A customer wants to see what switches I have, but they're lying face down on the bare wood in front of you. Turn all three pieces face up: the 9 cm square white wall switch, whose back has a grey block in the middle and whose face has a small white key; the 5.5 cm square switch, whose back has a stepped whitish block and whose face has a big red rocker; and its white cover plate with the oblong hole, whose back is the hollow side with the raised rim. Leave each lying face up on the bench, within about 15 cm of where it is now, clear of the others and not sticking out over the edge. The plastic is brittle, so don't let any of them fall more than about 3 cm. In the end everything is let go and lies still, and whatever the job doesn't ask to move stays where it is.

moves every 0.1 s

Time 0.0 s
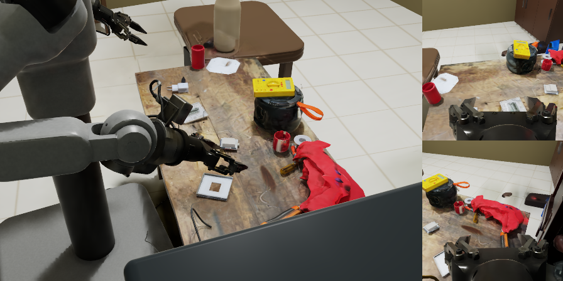C538 R512656444562559552565499424088e380603376 L447656590581558510513499401088e311611532

R500503510500498500500 L505503495495500500500
R500507521499495501500 L511506490490499500500
R500510530499494501500 L516509486489499500500
R500510534499494500500e530505483 L518510485488499500500e503503526
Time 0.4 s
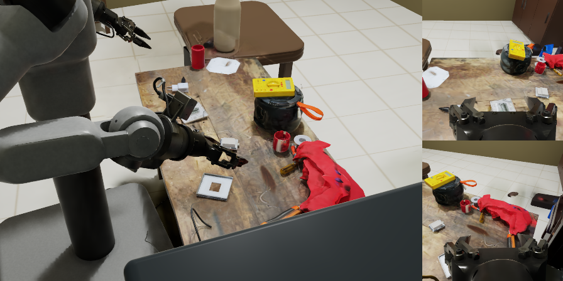C538 R512659453558560554569498428087e386606374 L452659586581558503515485402088e314615535

R499511535500494501500e533503482 L518509484488499500500e502499531
R498511535500493501500 L516512483489500502500
R499512534499494501500 L518512482488500501500
R500512533499494501500 L519510484489500500500e507504525
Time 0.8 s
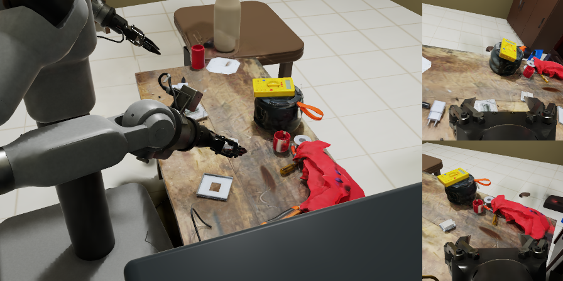C538 R512664467553562559575498434087e399610369 L459663579581559494516468406088e316617545

R500512534499494501495e540510490 L517511485489499500500e505499529
R501514533499494500495e543508490 L517512483488499500500
R498514533499493501500 L516512483488500501500
R499515533499494501500 L518510484488500501500e511504525
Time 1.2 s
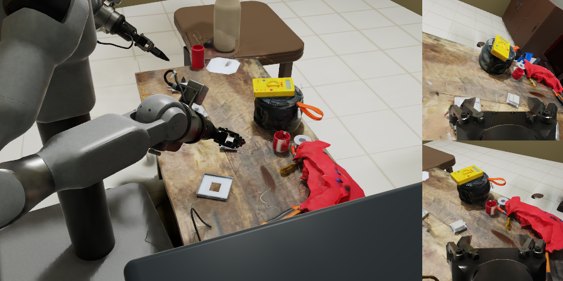C538 R512669480547563562581498441083e415615367 L466667572581557485517453414088e320619553

R501515533499494500500 L518511485489500501500e512505523
R500515532499494501500e540511503 L517512485489499500500
R501516531499495501500e542509503 L517512484489499500495
R500517531499494501500 L518512483488499501495e514507518
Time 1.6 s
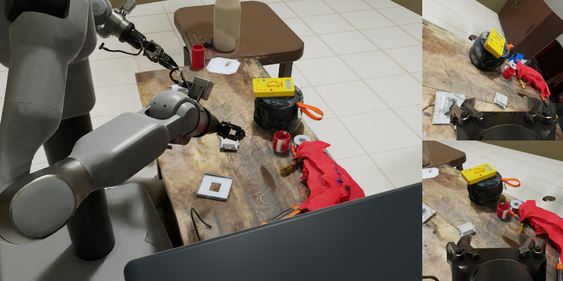C538 R512675494541564565585498448083e429621370 L473671566581554477519439423086e325623559

R499518531499494501500 L518511484488499501500e513503522
R501518530499494500495 L516512485489500501500
R500520531499494501495e532512515 L517512484488499500500
R501520529499494501500e533509514 L517511485488499500500e515507514
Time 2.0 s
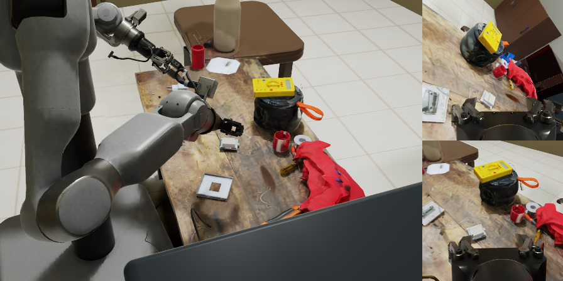C538 R511682507535565567590498456079e440628377 L481674559581549468519426435084e331627564

R501521527499494501500 L517511484488499501500e516503520
R500524527499494501500 L516513484488500502500
R500522524498495501500 L515511485489499501500
R501523522498494501500e527505515 L516511487487499500500e516506512
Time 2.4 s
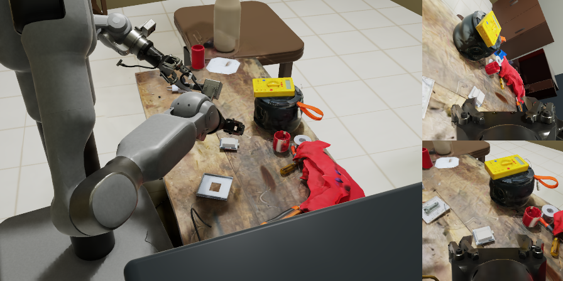C538 R511691517528567569593499463078e449633384 L487678552581543461521416450084e338630568

R501525523499492501500e530503515 L517511484485499500500e518504517
R502520513499495500500 L511512491491499502500
R501520510498495500500 L510509490490499501500
R499521512498494501500 L511506490487499500500e514502512
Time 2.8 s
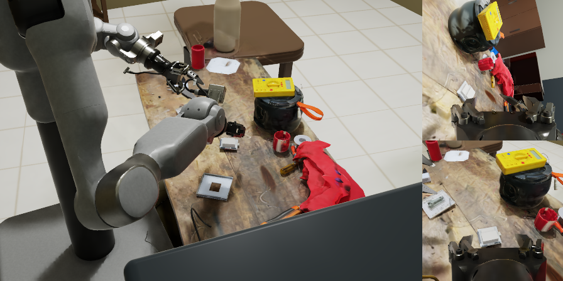C538 R511699524521568570596499472078e457634389 L493681548582536455522408466084e343632571

R502517509499495501500 L509507492489499501500e513496519
R501515505499495501500e518496505 L506509494491500502500
R501514504499495500500e518494504 L506506493490500501500
R501513502499496500500 L506505495490499500500e511499512
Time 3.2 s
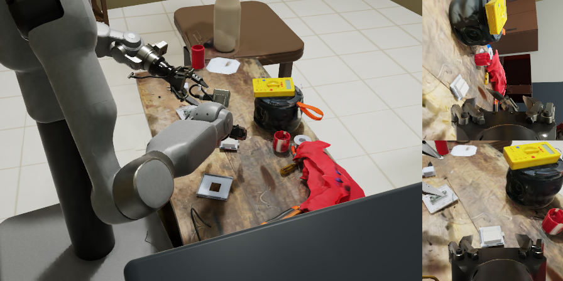C538 R511704527516569571598499478078e463633392 L495683545582531451523405478084e347633575

R500510501499497501500 L505504497493499500500e510493518
R500508501499496500500 L502506497494500501495
R501507502499496500500 L503503496492500501495
R500508501499496501500 L503504497492500501500e509496512
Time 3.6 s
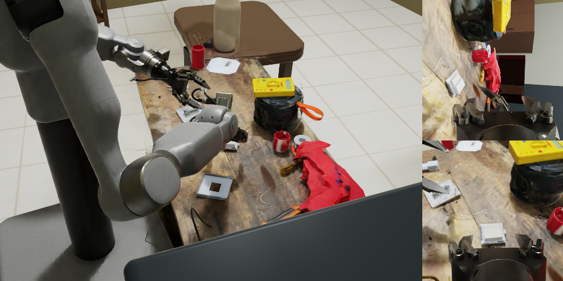C538 R511708527511570571599500484078e466633394 L497683543582524449523403492079e351632579

R500507501499496500500e513495503 L503503498492499500500e511493516
R501505500e511494501 L501505499496500501500
R501504499499497500500 L501504498494500501500
R500504500499495501500 L502501499490499500500e509498508
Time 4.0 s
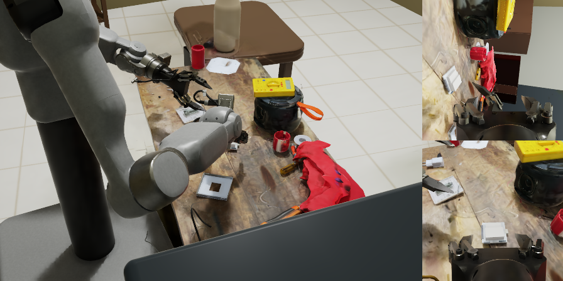C538 R511709528507570571599500490078e469631395 L498683543583518447523403502079e353631583

R501504499499497501500 L501503499493499500500e507497509
R502502498 L499505500
L500501500
hold
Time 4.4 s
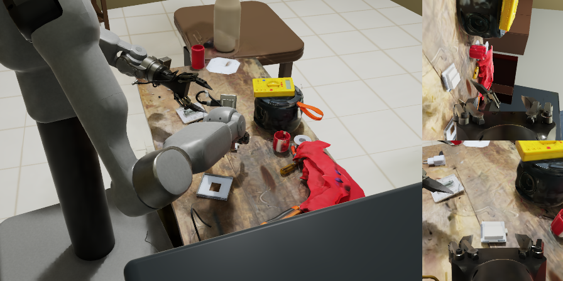C538 R511710528506571570600500491078e471631396 L498684542583516447523403506079e355630585

hold
R500505508
R501508517
R501512522
R503516521
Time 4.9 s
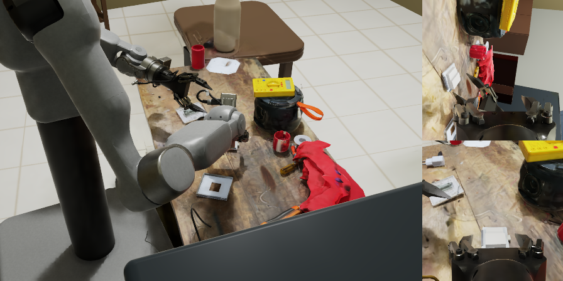C538 R511713534505571570600501491078e471634401 L498684542583517447523403506079e355630585

R503518516
R503517512
R503513505
R501508503
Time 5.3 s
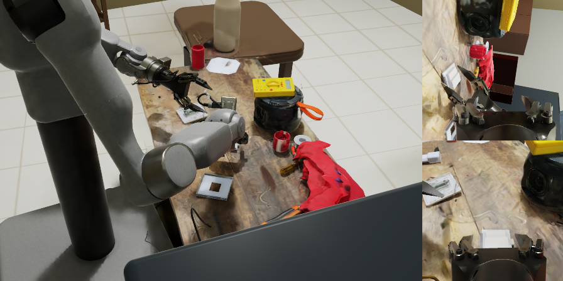C538 R512719539505571570600501491078e472637407 L498684542583517447523403506079e355630585

R502504501500500499460
R501501501500500499460
R501500500500500499460
R500500500500500500460
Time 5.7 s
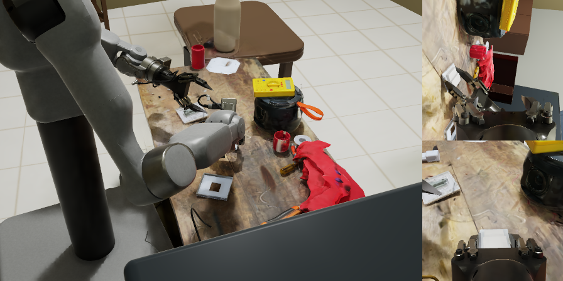C538 R512720539506571570600500491054e472637407 L498684542583517447523403506079e355630585

R500500500500500500460
R500500500500500500460
R500496500
R500493500
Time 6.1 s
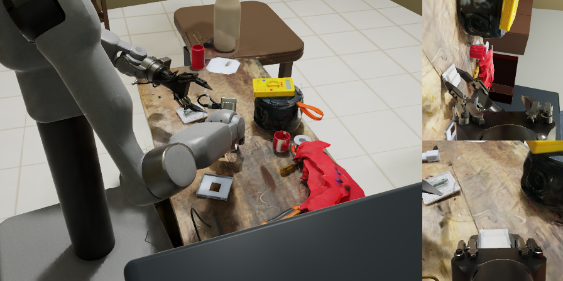C538 R512719539506571570600500491054e472637407 L498684542583517447523403506079e355630585

R501485501501501500490
R502479501502502499490
R503476501507506498490
R501476501512511497490e479502482
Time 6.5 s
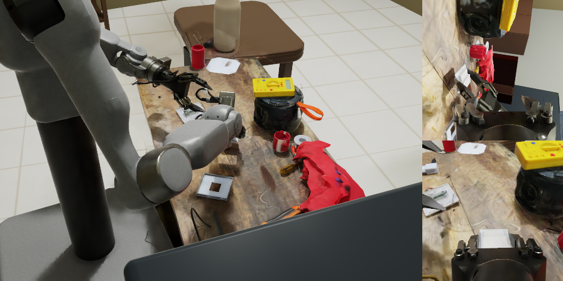C538 R513711539513566574599499485054e469637403 L498684542583517447523403506079e355630585

R499478500513513497490
R499478500513513497490
R501476500514513497490
R501477500514513497490
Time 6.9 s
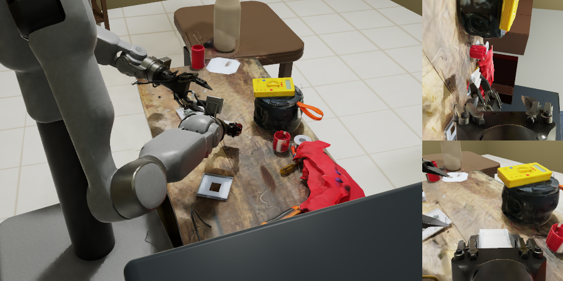C538 R514702539531549581594498466054e457639397 L498684542583517447523403506079e355630585

R501478501513513497490
R502478500513513496490
R503477499513513496490
R503479499513513497490
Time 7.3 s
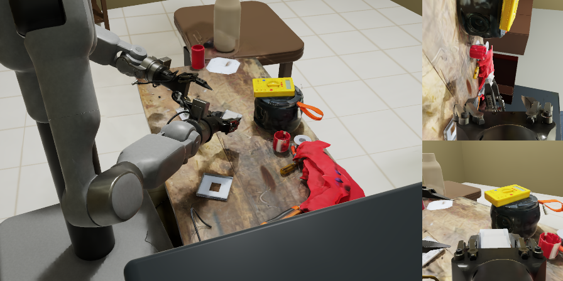C538 R515693539549531582586502448054e446642397 L498684542583517447523403506079e355630585

R503483500512512497490e471510509
R503489499510510498490e474510511
R502496497518511518490
R502500497529512537490
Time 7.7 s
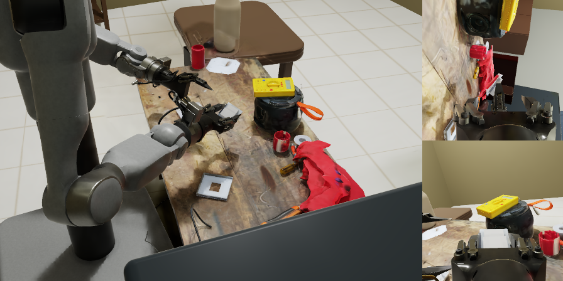C538 R515689539558521579573530439054e435646401 L498684542583517447523403506079e355630585

R503498498532512541490
R503499498531512541490
R503500498532512542490e465506519
R502498498532512542490e466505521
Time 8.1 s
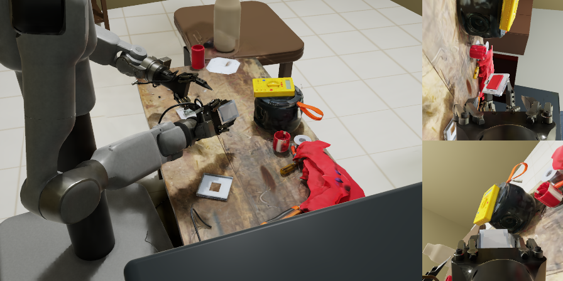C538 R515689539558520579523589460054e422649408 L498684542583517447523403506079e355630585

R503499497532513542490
R503498497532512542490
R503499498518507523490e489501508
R504499497504503504490e502500498
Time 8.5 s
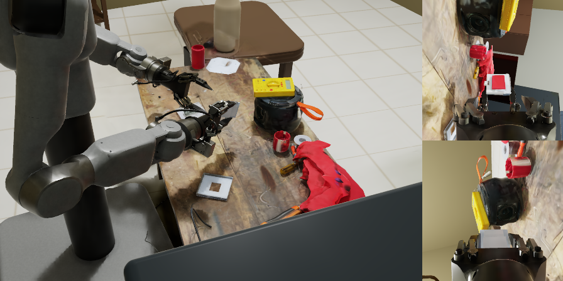C538 R516689538559520578477597492054e413649414 L498684542583517447523403506079e355630585

hold
hold
hold
hold
L509502495501499500500
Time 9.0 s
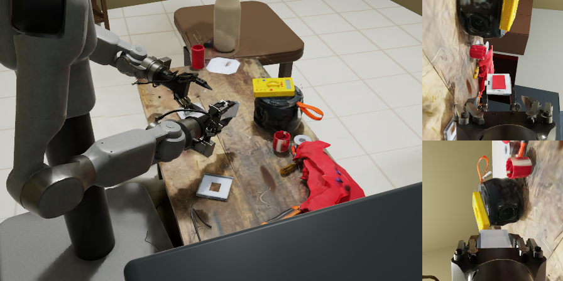C538 R516689538559520578478597492054e414649413 L499685542583517447523403505079e356631584

L519505489502497500500
Re514499489 L526504483502496499500
Re518498486 L527504481502496498500e519514492
L521503486e517508498
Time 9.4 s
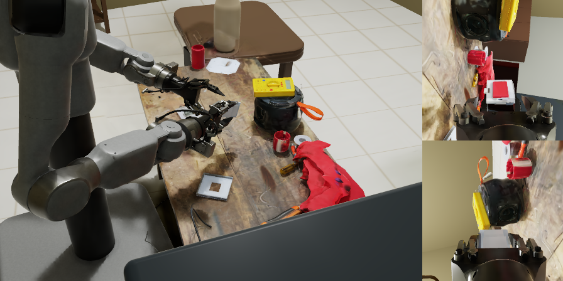C538 R516688538559520578478597492054e418649410 L508687537586518453522402504079e361635581

L513502489
L506501496500500500460
R501501498e510498492 L502500497500500500460
Re510499493 L500501498500501500460
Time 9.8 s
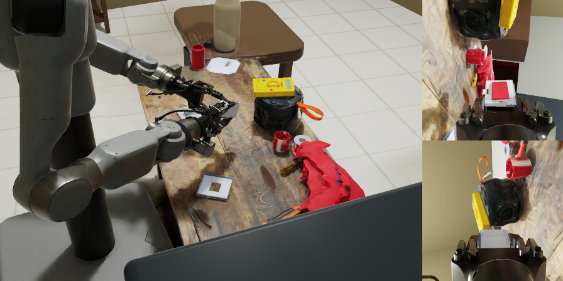C538 R516689538559520578477597493054e419649410 L511687536586517452522402504054e363637581

L500500498500501500460
L500500498500500500460
L500501498500500500460
R499500500500500500520
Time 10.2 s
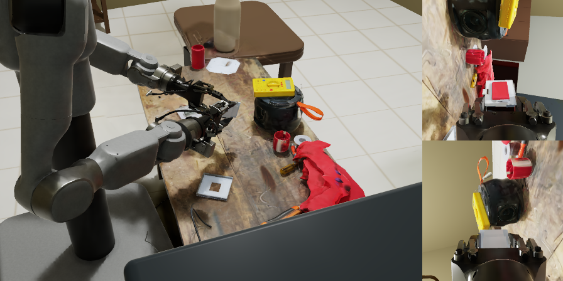C538 R516689538559520578478597492054e420649409 L511687536586517452521402504054e363637581

R499500501500500501520
R500499501500499501517
R501500500500500500505
hold
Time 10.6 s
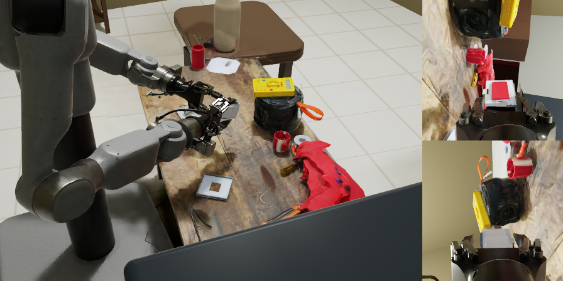C538 R516688538559520578478597492073e420649409 L511688535586518452522402503054e364637580

hold
hold
R490497488
R482493476
R488495481
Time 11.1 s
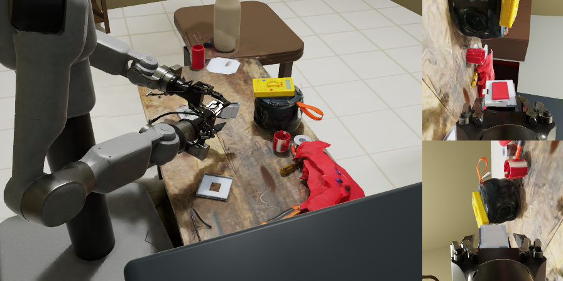C538 R511688533559520578477597492073e417646403 L511687535586517452522402503054e364637581

R490490483 Le502496507
R486486477 Le503495508
R481486471
R489489482
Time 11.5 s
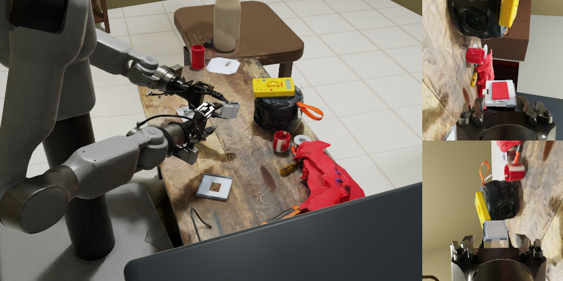C538 R505684525559520578477597492073e412640395 L511687535586517452522402503054e364636582

R490486485 L499500501514503492490
R490482482 L499500501526505486490
R489483482 L500500500525505486490
R493486488 L500498498517504490490
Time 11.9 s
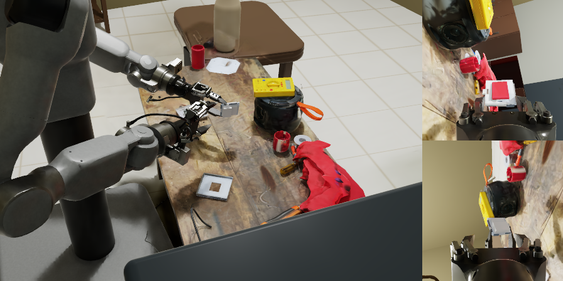C538 R500678519559520578477597492073e408635388 L511688536586518452504404472054e365634584

R496487491 L500499499518504490490
R498487493 L500499499521505488490
R499488494 L500498498518505489490
R499490495 L499498499514504492490
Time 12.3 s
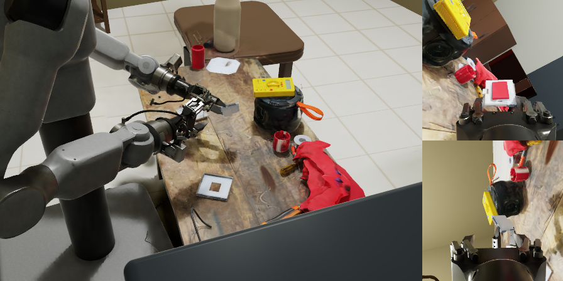C538 R499674516559520578477597492073e407632385 L511687535586518452488416448054e366633586

R499492495 L499500500512503494490e499499501
R500494496 L500499500510502494490e499500499
R501494497 L501497499518503489490
R501493497 L500498498527506484490
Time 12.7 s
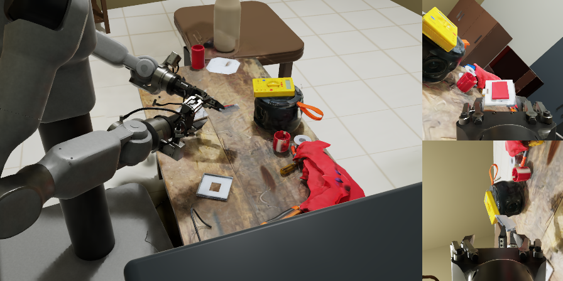C538 R498671515559520578477597492073e406631384 L511688536586518453475434429054e366633587

R501493497 L499498498529507483490
R501495498 L499499499517504490490
R501498499 L498500499505502497490
R502499499
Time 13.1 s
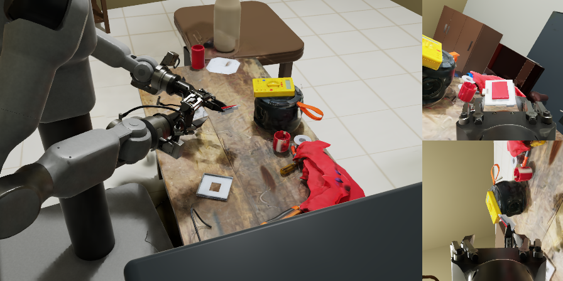C538 R498670515559520578477597492073e406630383 L511687535586518452465453419054e367632588

R502500499
hold
R501499499
hold
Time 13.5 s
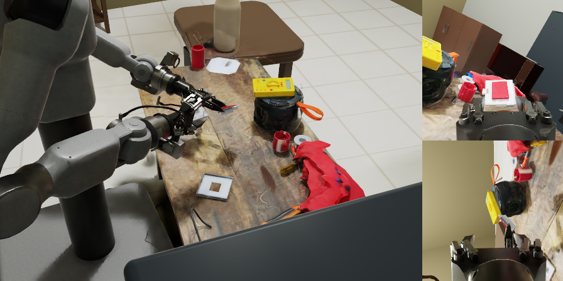C538 R498670515559520578477597492073e406630383 L511687535586518452464454419054e367632589

hold
hold
L500507500505502502490
L500515500510505504490
L501518500513507505490
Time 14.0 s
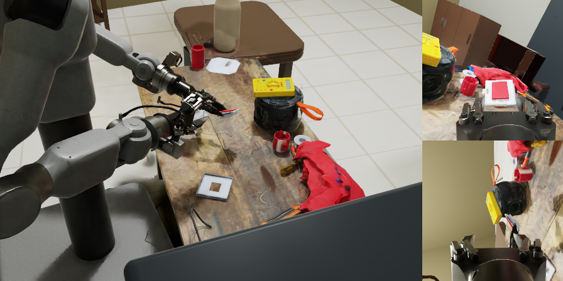C538 R498670515559520578477597492073e406630383 L510692535582526450462460417054e369630591

L502520500514507505490
L502522500515507505490
L501522500515507506490
L501521500515507506490
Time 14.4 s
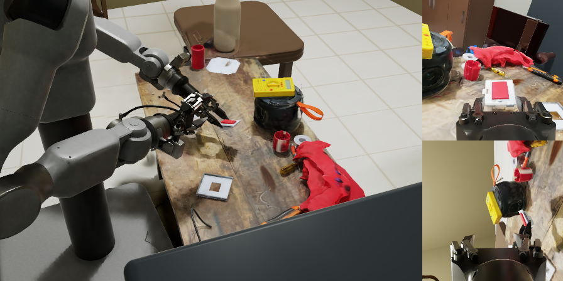C538 R498670515559520578477597492073e406630383 L510702536574544449456475414054e375629593

L502521500515508505490
L502520498514508505490e515503499
L502521498514507505490e516504498
L502520498514507505490
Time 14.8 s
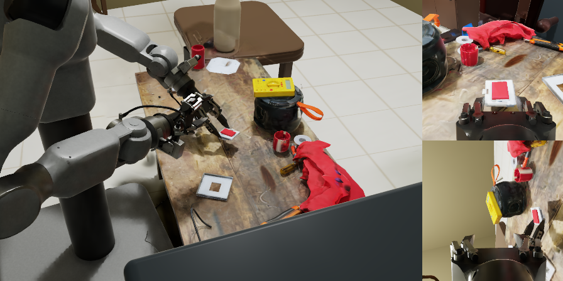C538 R498670515559520578477597492073e406630383 L510711536564561453448490415054e381629594

L502520499514507505490
L502511498508504502490
L502508498506503502490
L500512499507504503490
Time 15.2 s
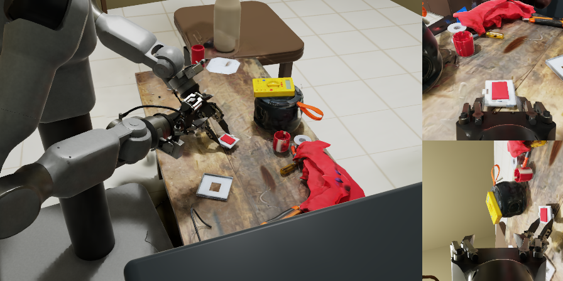C538 R498670515559520578477597492073e406630383 L510717536558570458442498418054e386629594

L502508498504502501490
L501506498
L500504499500500500520
L499503499500500500520
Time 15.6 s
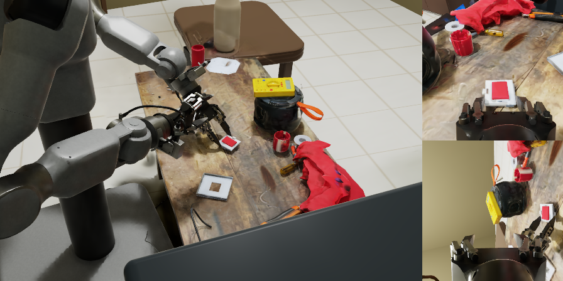C538 R498670515559520578477597492073e406630383 L511718536557571458442500419062e388630594

L498502499500500500517
L499501499500500500505
hold
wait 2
L495493502
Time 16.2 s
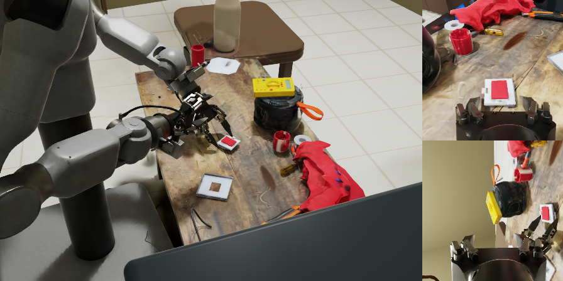C538 R498670515559520578477597492073e406630383 L510718536557571458442500419073e388630594

L491485506
L495487506
L500494502
L500498499
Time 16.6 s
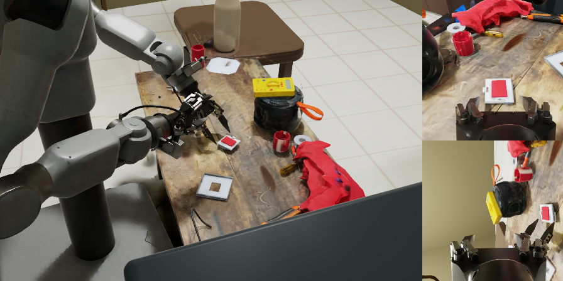C538 R498670515559520578477597492073e406630383 L508715537557571459442500419073e385628596

hold
hold
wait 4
R500500500489496486500 L495486503497500496500
R500500500478492471500 L491472506495500493500
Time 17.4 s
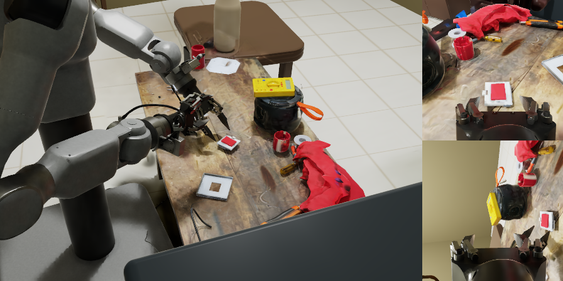C538 R498670514559520578493598480073e408630382 L507711538560567457442500419073e383626597

R499499502480492474500 L490474508495500493500
R498501502480492474500 L491472506495501492500
R499500502477491469500e513498495 L488470507494500492500
R498501502480493474500e509499497 L490473507495500493500
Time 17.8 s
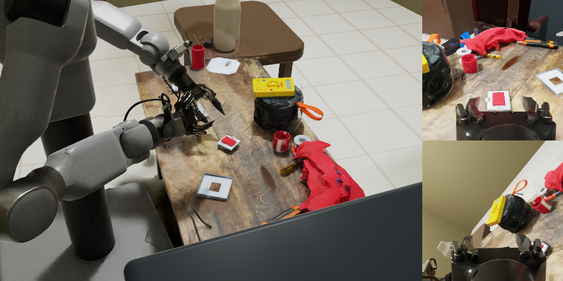C538 R499670514559520578536580452073e415628378 L503699541567556452441500419073e374620601

R501505493488494487491 L494485499494498499500
R503508485492492494491 L498493493493496503500e493505495
R508512475491491494484 L498493489491495504493e493507493
R508516470490491495488 L498491485490495504493
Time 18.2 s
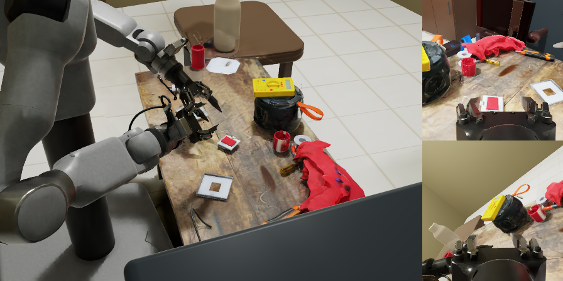C538 R500673507552524582551568447059e423622371 L502695538568553449447488416069e370620600

R507515473492493496493 L499493488492496503495
R507515474492493495488 L500492487492496503494
R507519471491491495490 L499492487491495504495
R508517474491492496493e511483489 L499492487492496503500
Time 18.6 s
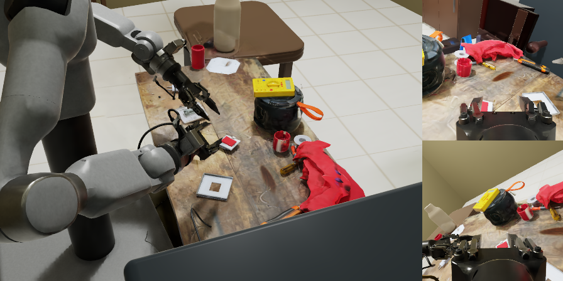C538 R503679497544531584562557447045e430612364 L501692534568551448453475415062e368622598

R508519474491493496489e509486492 L499493487492496503495
R507521473491492495490 L499492486491495504500
R508520474491493495493 L499493487492495503500
R508521476491492495488 L499492488492495503495
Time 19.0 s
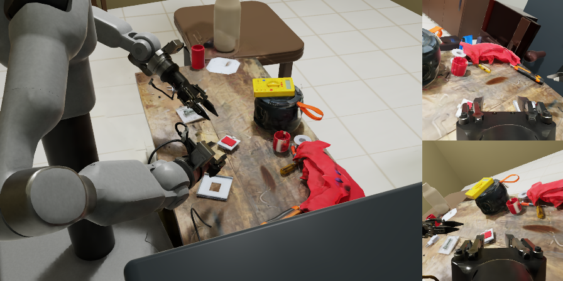C538 R506686487537538585572546448034e435607361 L500690529570548447461463416057e367623596

R508524475490490494490 L498492487490495505495
R508521479492493496493 L499493489492496503500
R505523482491492496489 L499493489491495503495
R503526482489490494490 L499493488489494505500
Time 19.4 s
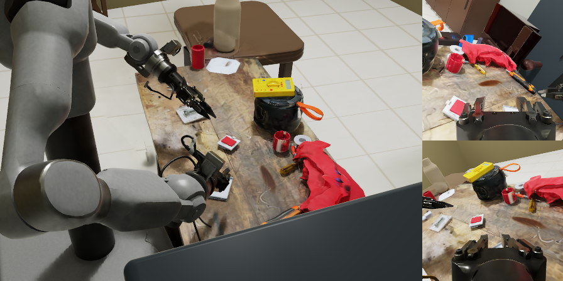C538 R508695479529547583582533453020e441604360 L500687525571545445470449419052e365625594

R505518486493494496493 L499495491493496503500
R502517491493493497500 L500495493493496503495e494508490
R500520493491491495500 L500495492491495504500e493509489
R503516493492493496500e504505503 L500495493492496503500
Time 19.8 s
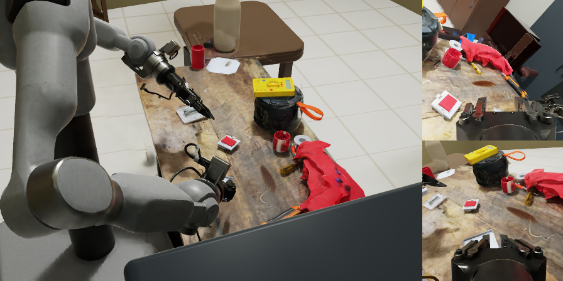C538 R509702475524554581588522459016e445604361 L499685522572543445478439424046e362628591

R500515495493494497500 L500497494493496503495
R502513497493493496500 L500497495493495504500
R501512498493494496500 L499497494493496503500
R500508499495496497500 L500497496495498502500
